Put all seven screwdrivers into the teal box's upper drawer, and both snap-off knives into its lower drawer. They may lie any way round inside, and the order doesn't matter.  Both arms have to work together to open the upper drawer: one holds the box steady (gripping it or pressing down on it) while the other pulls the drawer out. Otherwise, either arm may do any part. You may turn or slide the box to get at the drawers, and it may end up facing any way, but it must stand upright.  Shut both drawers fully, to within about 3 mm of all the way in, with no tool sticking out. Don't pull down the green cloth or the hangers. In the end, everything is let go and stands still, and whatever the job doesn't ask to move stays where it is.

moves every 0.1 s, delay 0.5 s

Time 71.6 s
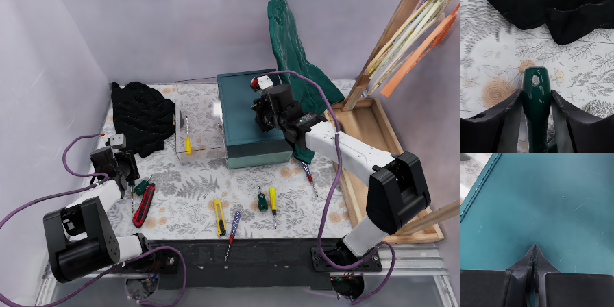C559 R516668387456553573585499553000 L404702363488564576598497517030

R507536482487499493500 L497483509504501501490
R507537482486499493500 L499488506503501501490
R507537482486499493500 L500493503
R507537482486499493500 L500496500
R507536482487499493500 L501499500
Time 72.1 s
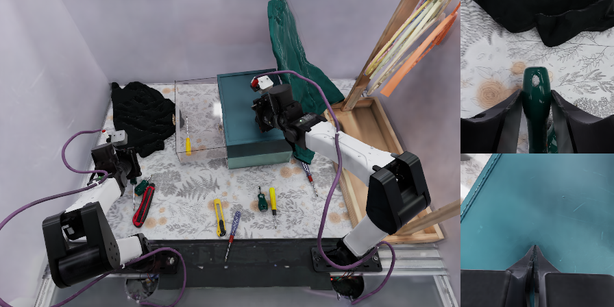C559 R516668387456553573585499553000 L406701364490565575598496517030

R507537482486499493500
R507537482486499493500
R507537482486499493500
R507537482486499493500 L506491505502501499490
R507537482486499493500 L512482510503502498490
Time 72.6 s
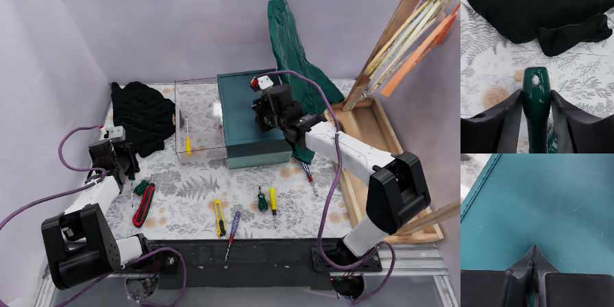C559 R516668387456553573585499553000 L405697365490563577599496517030

R507537482486499493500 L520470517505504496490
R507536482486499493500 L527462522506505495490
R507536482486499493500 L532461523505506493490
R507537482486499493500 L533464521504505492490
R507537482486499493500 L533466519502505492490
R507537482486499493500 L533468518502505491490
R507536482486499493500 L532469519501505492490
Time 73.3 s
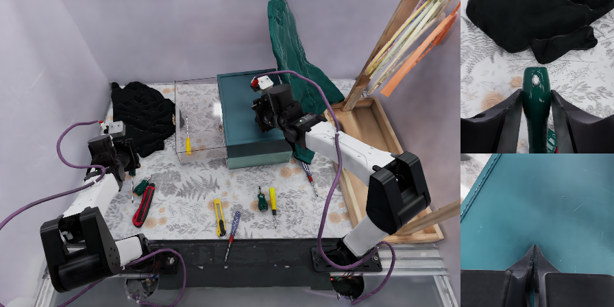C559 R516668387456553573585499553000 L408691369493560580599494514030

R507537482486499493500 L532473519501504491490
R507537482486499493500 L532478520499503492490
R507537482486499493500 L532481520498502492490
R507537482486499493500 L532484523497499493490
R507537482486499493500 L531488525496496494490
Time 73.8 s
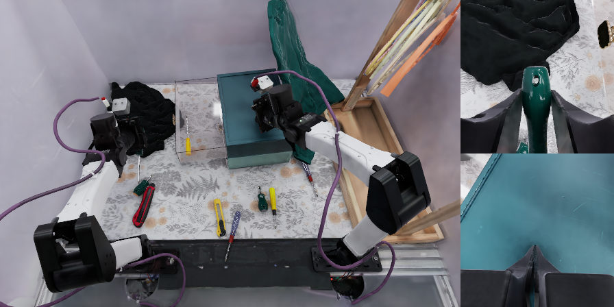C559 R516668387456553573585499553000 L419673379503552585599487504030

R507536482486499493500 L529491525495493496490
R507537482486499493500 L528500527492488497490
R507537482486499493500 L526506529490484499490
R507537482486499493500 L525511530489482500490
R507536482486499493500 L522515530489479503490
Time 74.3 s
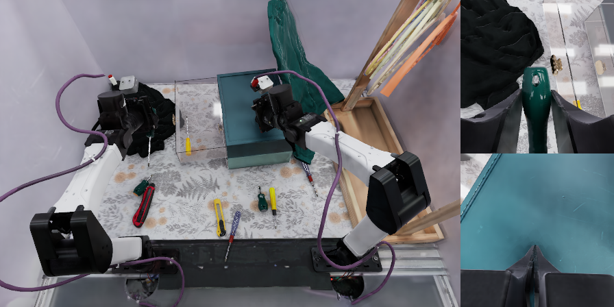C559 R516668387456553573585499553000 L432660388513548587598479496030

R507537482486499493500 L519516529490477505490
R507537482486499493500 L515524522490478513490
R507537482486499493500 L511533514490480519490
R507537482486499493500 L506545503488484525490
R507537482486499493500 L501550496488487527490
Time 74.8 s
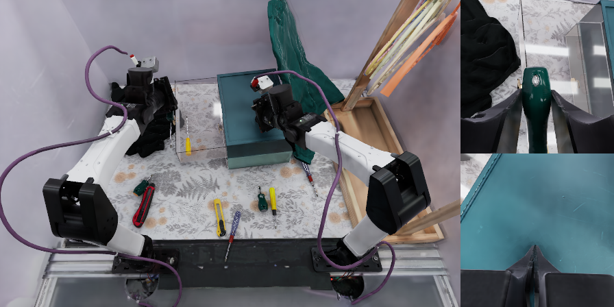C559 R516668387456553573585499553000 L448656399510553584597476504030

R507537482486499493500 L494538494491489522490
R507536482486499493500 L490532495494491517490
R507536482486499493500 L489525497497492513490
R507537482486499493500 L491524499498494511490
R507537482486499493500 L493528499498495511490
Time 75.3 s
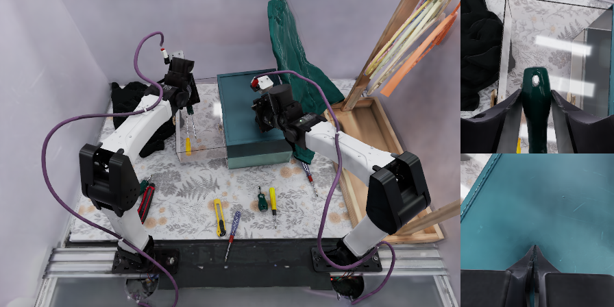C559 R516668387456553573585499553000 L459664408489562578598492521030

R507537482486499493500 L494530498498495510490
R507536482486499493500 L496529497498496509490
R507536482486499493500 L495527497498497509490
R507537482486499493500 L494524497498497508490
R507537482486499493500 L494524497498497507490
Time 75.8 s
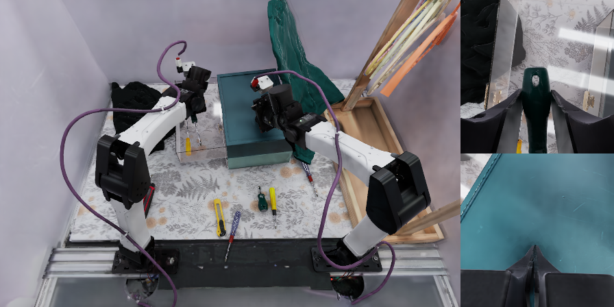C559 R516668387456553573585499553000 L459673406476564573596507525030

R507537482486499493500 L494525497498497507490
R507536482486499493500 L494527496498497507490
R507536482486499493500 L494526496498497507490
R507537482486499493500 L494523496498497507490
R507537482486499493500 L494519496498497507490
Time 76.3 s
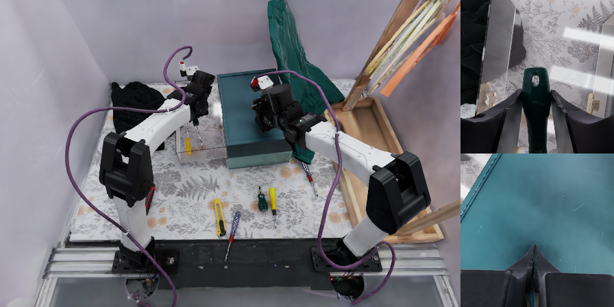C559 R516668387456553573585499553000 L460677407474564572596510526030

R507537482486499493500 L494517496498497506490
R507536482486499493500 L494517495498497506490
R507537482486499493500 L494516495498497506490
R507536482486499493500 L494516496498497506490
R507537482486499493500 L495511497499498504490
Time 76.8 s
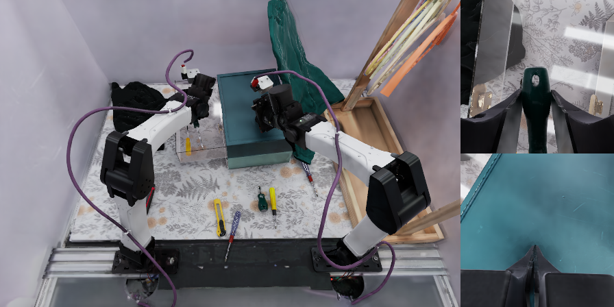C559 R516668387456553573585499553000 L460680407473564572596511526030

R507537482486499493500 L496503499
R507537482486499493500 L498498500
R507537482486499493500 L499495501
R507537482486499493500 L500495501
R507537482486499493500 L500496500
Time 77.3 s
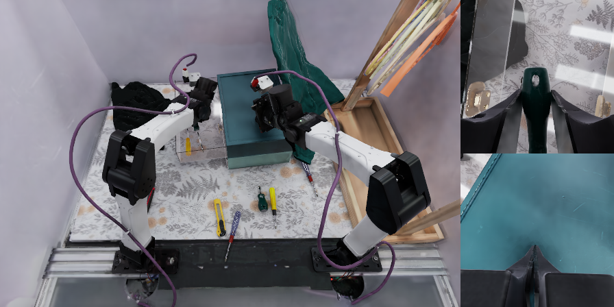C559 R516668387456553573585499553000 L459684406469564570595515528030

R507537482486499493500 L500496500
R507536482486499493500 L500496500
R507537482486499493500 L500496500
R507537482486499493500 L500497500
R507536482486499493500 L501497500
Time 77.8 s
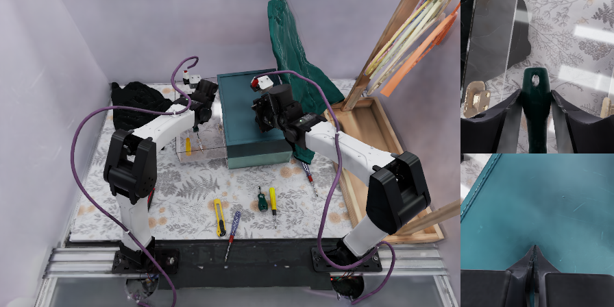C559 R516668387456553573585499553000 L458685406467563570594517529030

R507537482486499493500 L501497500
R507536482486499493500 L501497500
R507536482486499493500 L501497500
R507537482486499493500 L501497500
R507537482486499493500 L501497500
R507537482486499493500 L501497500
R507537482486499493500 L501497500
R507536482487499493500 L501497500
R507536482486499493500 L500498500500500500514
R507537482486499493500 L500498500500500500514
R507537482486499493500 L500499500500500500513
R507536482487499493500
R507537482486499493500 L501490498499501500500
R507537482486499493500 L502479497
R507537482486499493500 L507471486495507500500
R507536482486499493500 L513466476491512499500
R507536482486499493500 L518473463489514498500
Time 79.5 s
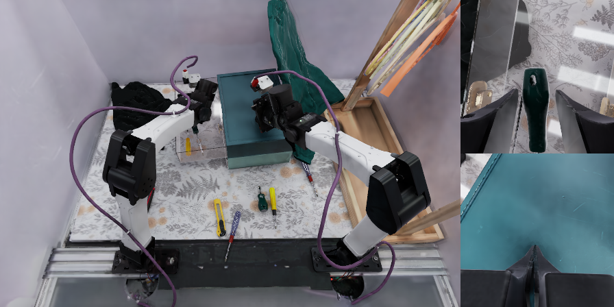C559 R516668387456553573585499553000 L458684406468563571594516529043

R507536482486499493500 L522482456489513497500
R507537482486499493500 L522492453489512497500
R507536482487499493500 L521500451490508496500
R507537482486499493500 L519506450491504495500
R507537482486499493500 L518510450491501495500
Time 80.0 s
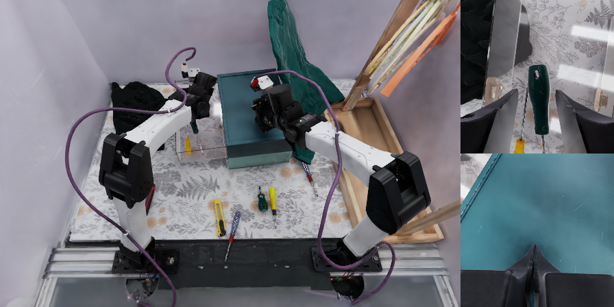C559 R516668387456553573585499553000 L459675403472564571596516524043

R507536482486499493500 L518509451493499494500
R507536482486499493500 L517507452494498493500
R507537482486499493500 L515506452495498493500
R507537482486499493500 L514507452496502495500
R507536482486499493500 L514509452496507497500
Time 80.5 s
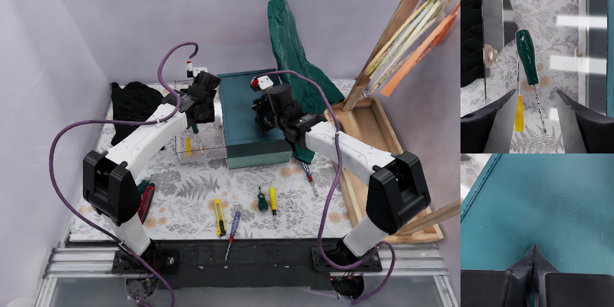C559 R516668387456553573585499553000 L468664388485568572599510511043

R507537482486499493500 L512511455496510499500
R507537482486499493500 L512519457497510500500
R507537482486499493500 L513527458497508501500
R507537482486499493500 L515534459498507502500
R507537482486499493500 L518534462500505501500
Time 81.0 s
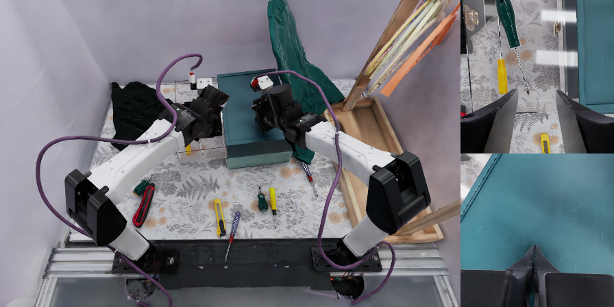C559 R516668387456553573585499553000 L476660371495569572600501506043

R507536482486499493500 L517532466503503500500
R507536482486499493500 L515530468504501500500
R507537482486499493500 L514528469505500499500
R507536482487499493500 L513528469505499499500
R507537482486499493500 L512529469505498499500
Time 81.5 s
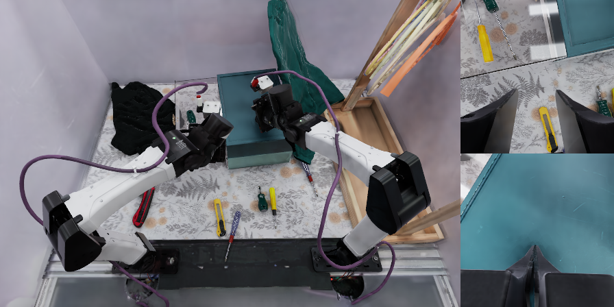C559 R516668387456553573585499553000 L481663353507570571600499491043

R507537482486499493500 L512529469506498500500
R507537482486499493500 L512529469506498500500
R507537482486499493500 L511529469506498500500
R507536482487499493500 L509530469506498500500
R507536482486499493500 L509532470506497501500
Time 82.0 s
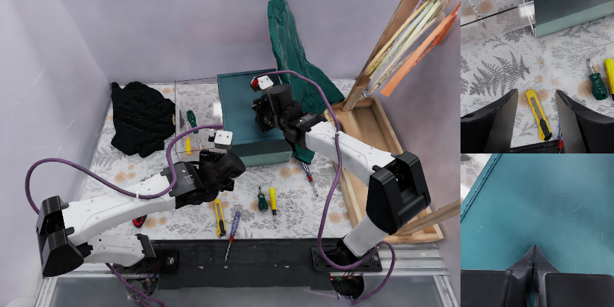C559 R516668387456553573585499553000 L488672337515567573598499481043

R507536482486499493500 L508534471506497502500
R507537482486499493500 L503528482506496503500
R507537482486499493500 L499531491505495503500
R507537482486499493500 L496531498505495503500
R507537482486499493500 L496534499505496504500
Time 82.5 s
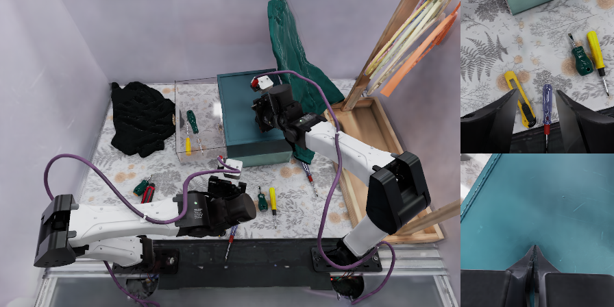C559 R516668387456553573585499553000 L494679322523562575597496474043

R507537482486499493500 L497534498505497504500
R508537483486499493500 L498529498505498504500
R507537482486499493500 L498525500505498503500
R507537482486499493500 L496520502504497504500
R507536482486499493500 L494520504504497504500
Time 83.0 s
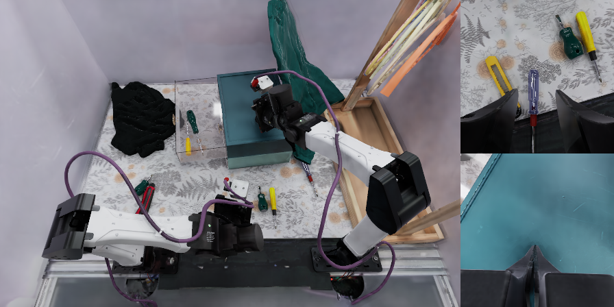C559 R516668387456553573585499553000 L498686313524560576596495474043

R507536482486499493500 L492521506504497505500
R507537482486499493500 L492522506504497505500
R507536482486499493500 L491523507503498506500
R507536482486499493500 L491522507503498506500
R507536482486499493500 L490519506503498506500
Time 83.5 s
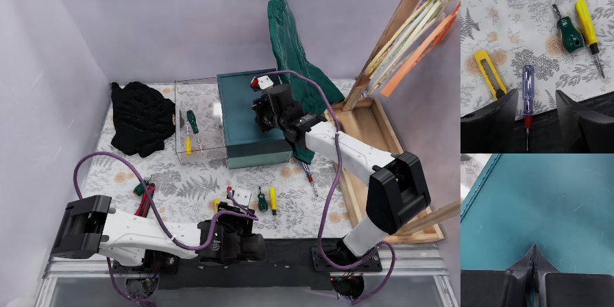C559 R516668387456553573585499553000 L500692311525559577596494473043

R507537482486499493500 L490517505503498507500
R507536482486499493500 L489516505503498507500
R507537482486499493500 L489516505503498508500
R507537482486499493500 L489516505503498507500
R507537482486499493500 L489514505503498507500
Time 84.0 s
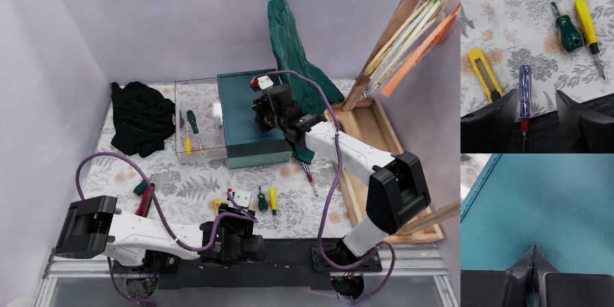C559 R516668387456553573585499553000 L501694312526558577596493473043

R507536482486499493500 L491508504503498504500
R507536482487499493500 L496501503
R507537482486499493500 L499498502
R507537482486499493500
R507536482486499493500
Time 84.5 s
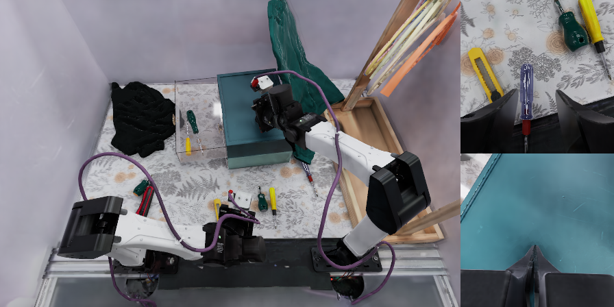C559 R516668387456553573585499553000 L500697312524558578596496474043

R507536482486499493500
R507537482486499493500
R507537482486499493500 L498509501499501501500
R507537482486499493500 L498517503499502501500
R507537482486499493500 L498524504
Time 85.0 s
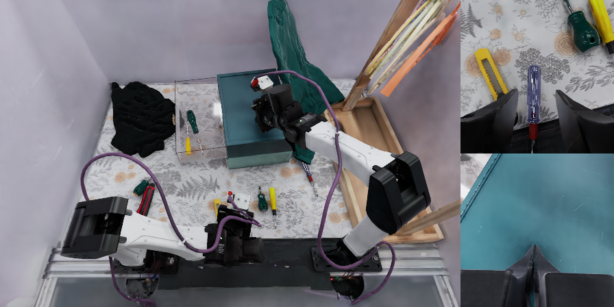C559 R516668387456553573585499553000 L498698313521556580597499475043

R507537482486499493500 L500526504499503500500
R507536482486499493500 L506522503499504498500
R507536482486499493500 L508519502499504497500
R507537482486499493500 L510515500498503497500
R507536482486499493500 L510513499498503497500
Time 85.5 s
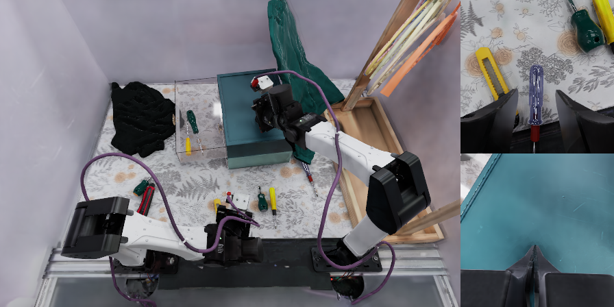C559 R516668387456553573585499553000 L497701314520556580597500475043

R507536482486499493500 L509510499498503498500
R507537482486499493500 L507509499498503498500
R507537482486499493500 L504509498497503500460
R507536482486499493500 L502509497497503501460
R507536482486499493500 L501509496496503501471
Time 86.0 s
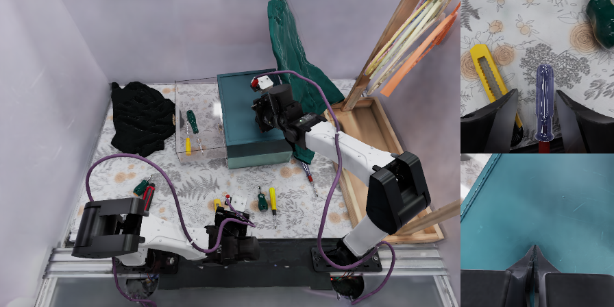C559 R516668387456553573585499553000 L496709316520556581597501475043

R507536482486499493500 L501509495496503502483
R507537482486499493500 L500509495496503502483
R507536482487499493500 L500509495496502501483
R507536482487499493500 L500493496495503501490
R507537482486499493500 L499478497495503502490
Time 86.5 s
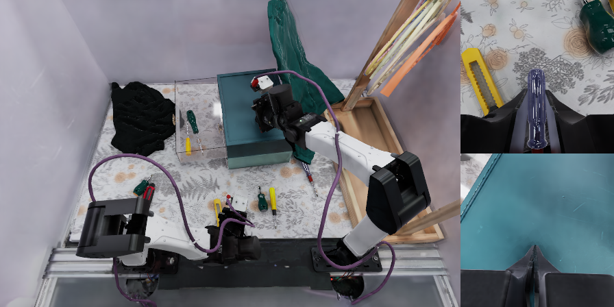C559 R516668387456553573585499553000 L498709317522554581597499474018

R507536482486499493500 L496463506493505503490
R507537482486499493500 L495449515492508503490
R507537482486499493500 L500456513493507501490
R507536482486499493500 L503472505495507501490
R507537482486499493500 L506490495497508503490
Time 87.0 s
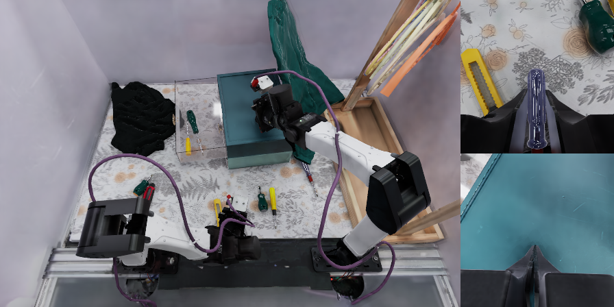C559 R516668387456553573585499553000 L497709317522554581597499474018

R507536482487499493500 L506497493497507503490
R507536482487499493500 L508495495498505501490
R507537482486499493500 L509494495498504500490
R507537482486499493500 L509493496499503499490
R507537482486499493500 L508494498500502498490
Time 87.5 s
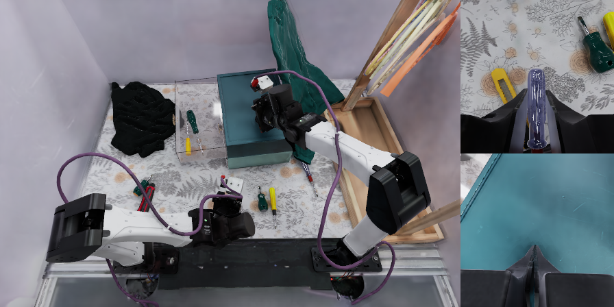C559 R516668387456553573585499553000 L494697322522559577596499473018

R507537482486499493500 L505497499
R507536482486499493500 L502499500
R507536482486499493500 L502499500
R507537482486499493500 L502498500
R507537482486499493500 L502498500
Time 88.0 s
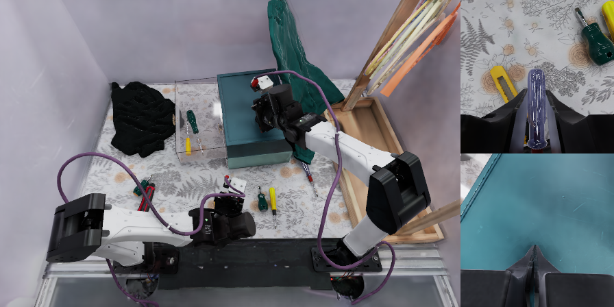C559 R516668387456553573585499553000 L495697321524561575595501469018

R507536482486499493500 L501499501
R507537482486499493500 L501499501
R507537482486499493500 L501499501
R507537482486499493500
R507537482486499493500
R507537482486499493500
R507536482486499493500
R507536482486499493500
R507537482486499493500
R507537482486499493500
R507536482486499493500
R507537482486499493500 L497491507498501501490
R507537482486499493500 L494482513497503502490
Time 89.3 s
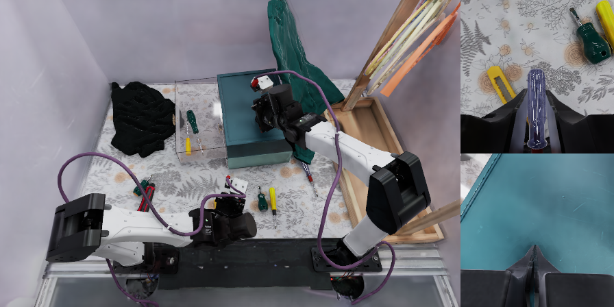C559 R516668387456553573585499553000 L496696320525561575595501468018

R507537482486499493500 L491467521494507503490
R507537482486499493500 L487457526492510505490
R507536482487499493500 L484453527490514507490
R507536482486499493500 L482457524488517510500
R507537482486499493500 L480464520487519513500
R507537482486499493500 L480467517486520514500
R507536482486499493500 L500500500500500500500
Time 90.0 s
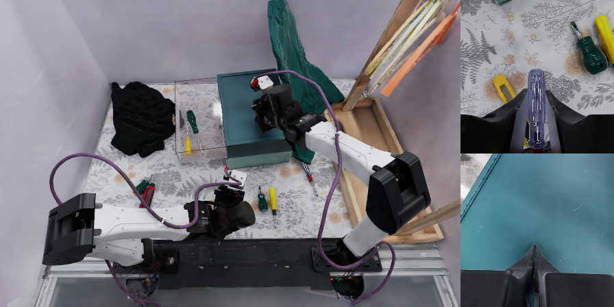C559 R516668387456553573585499553000 L495690326526562574595498468010

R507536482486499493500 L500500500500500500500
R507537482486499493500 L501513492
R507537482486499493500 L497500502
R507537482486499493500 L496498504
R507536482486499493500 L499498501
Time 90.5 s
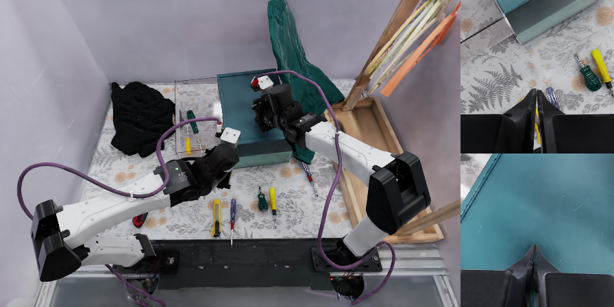C559 R516668387456553573585499553000 L491668341530567568592497461000

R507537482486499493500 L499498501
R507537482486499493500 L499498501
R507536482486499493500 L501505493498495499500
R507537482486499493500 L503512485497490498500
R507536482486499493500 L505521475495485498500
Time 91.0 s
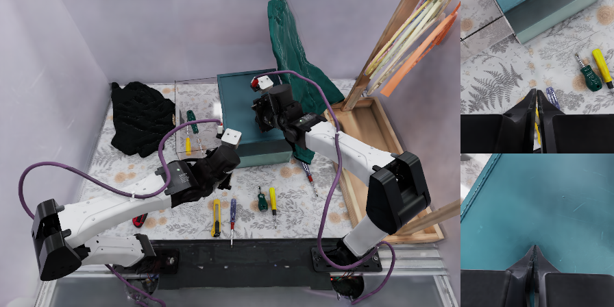C559 R516668387456553573585499553000 L491670340530567568592498461000

R507536482486499493500 L504529468494481499500
R507537482486499493500 L499536466495479502540
R507537482486499493500 L494538466498478505540
R507536482486499493500 L491536469500480507536
R507537482486499493500 L488536474504482506506
R507537482486499493500 L487534481507484504500
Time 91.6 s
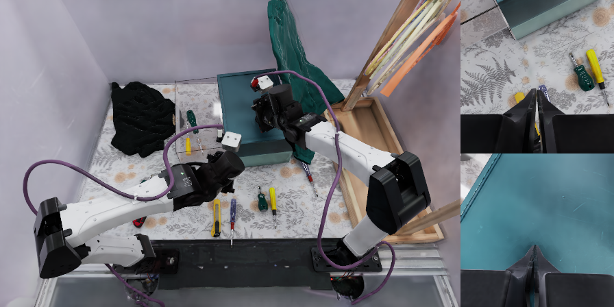C559 R516668387456553573585499553000 L494672336528567569595494468000

R507537482486499493500 L486530486509487503500
R507536482486499493500 L484530489509489504500
R507537482486499493500 L482524494507492505500
R507536482486499493500 L483521499506494505500
R507537482486499493500 L482520503505496506500
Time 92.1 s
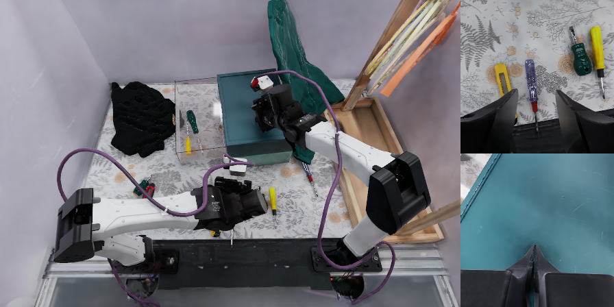C559 R516668387456553573585499553000 L497683322514570570599495485043

R507536482486499493500 L483521504504497507500
R507537482486499493500 L485521504503498507500
R507536482486499493500 L487520504503499506500
R507537482486499493500 L487519504503500506500
R507536482487499493500 L487519504503500506500
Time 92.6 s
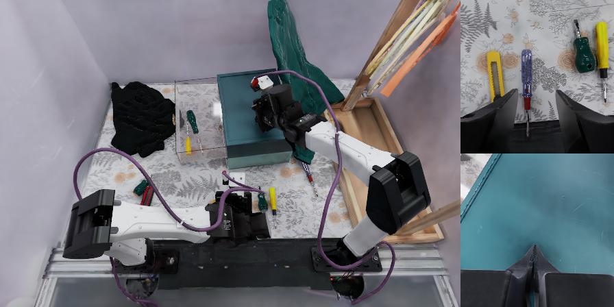C559 R516668387456553573585499553000 L498690318509566575600492494043

R507537482486499493500 L486518504503499506500
R507537482486499493500 L486515504503499507500
R507537482486499493500 L485513504503499507500
R507537482486499493500 L485511504503499507500
R507537482486499493500 L484510504503499507500
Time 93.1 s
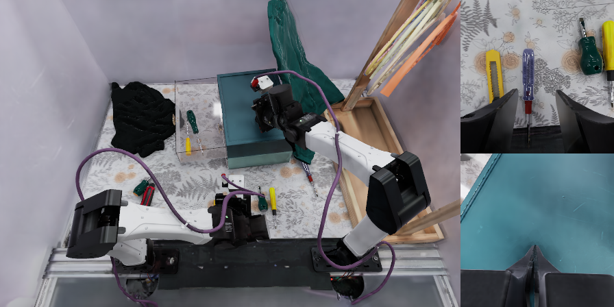C559 R516668387456553573585499553000 L497694319509565575600492495043

R507537482486499493500 L483510504503500508500
R507537482486499493500 L483510503503500508500
R507537482486499493500 L485509503502500507500
R507537482486499493500 L491505502501500505500
R507537482486499493500 L495502501501500503500
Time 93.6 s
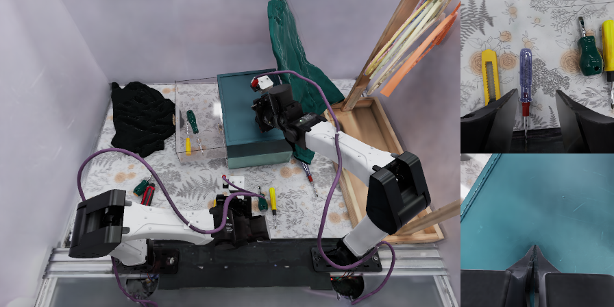C559 R516668387456553573585499553000 L498695319509565575600491495043

R507536482486499493500 L497500500
R507537482486499493500 L498500499
R507536482486499493500 L498501499
R507537482486499493500 L498501499
R507537482486499493500 L498501499
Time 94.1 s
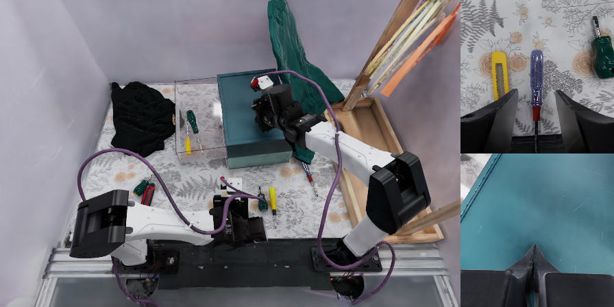C559 R516668387456553573585499553000 L494698320505564577600497496043

R507536482486499493500 L499501499
R507536482486499493500 L499500499
R507536482486499493500
R507537482486499493500
R507537482486499493500
R507537482486499493500
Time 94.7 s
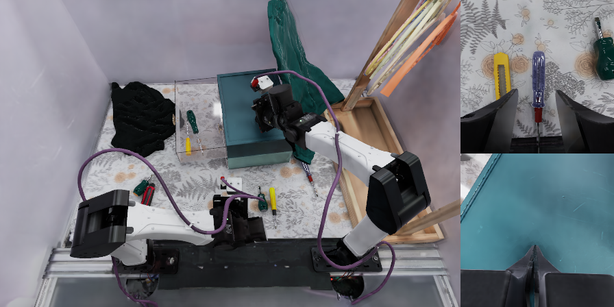C559 R516668387456553573585499553000 L494698320505563577600498496043

R507536482487499493500 L502509499499501500500
R507537482486499493500 L503518499499502500500
R507537482486499493500 L504525500
R507536482486499493500 L507527501499503499500
R507537482486499493500 L511522502499502496500
R507537482486499493500 L512519502499502495500
R507537482486499493500 L512515503499501495500
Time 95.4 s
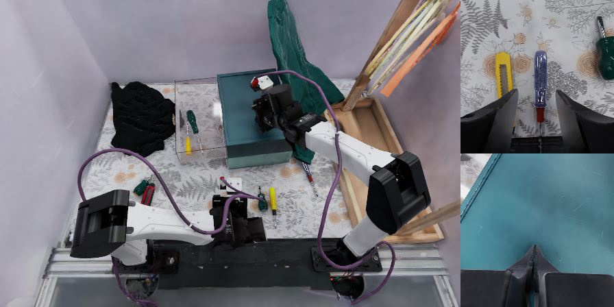C559 R516668387456553573585499553000 L493699320504563577600499496043

R507536482486499493500 L511514503499500495500
R507537482486499493500 L510510503499500495500
R507537482486499493500 L509509501498500495500
R507537482486499493500 L506509500498500497460
R507537482486499493500 L504509499497500498460
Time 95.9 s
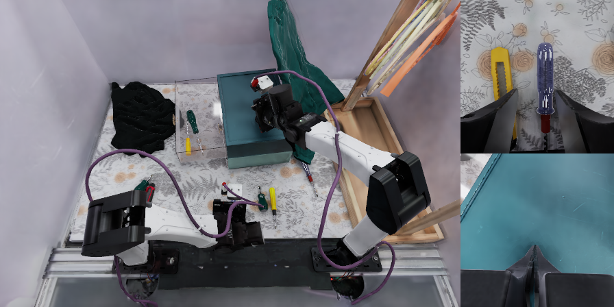C559 R516668387456553573585499553000 L492708320503564577600503493043

R507536482486499493500 L502509499497500499470
R507537482486499493500 L500509498497500500480
R507536482487499493500 L501509498497500500480
R507536482486499493500 L501509498497500500480
R507537482486499493500 L500493499496500500490
